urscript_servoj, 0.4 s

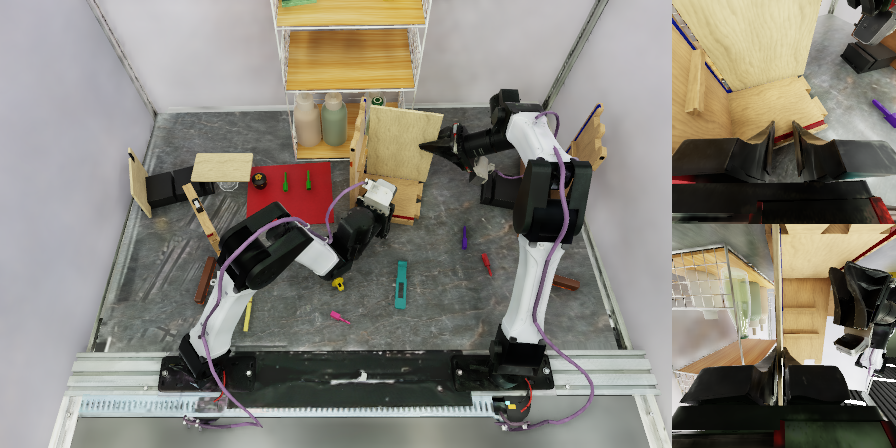R joints -5 130 109 -60 -54 102, 479 -173 150, 16 81 -56, -98 19 0, 6. L joints -51 127 57 57 -19 -4, 385 -86 35, 84 -51 -19, -52 -85 2, 26. Camera -189 12 955, 50 2 -87, 0 -100 -3
servoj([-0.0838, 2.2708, 1.9028, -1.0455, -0.9432, 1.7784]) # right
rq_move(237) # right
servoj([-0.8892, 2.2175, 1.0004, 0.9997, -0.3256, -0.0762]) # left
rq_move(177) # left

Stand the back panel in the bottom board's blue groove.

servoj([-0.0658, 2.2772, 1.9076, -1.0295, -0.9515, 1.7965]) # right
rq_move(255) # right
servoj([-0.8895, 2.2227, 0.9977, 0.9717, -0.3328, -0.0796]) # left
rq_move(176) # left
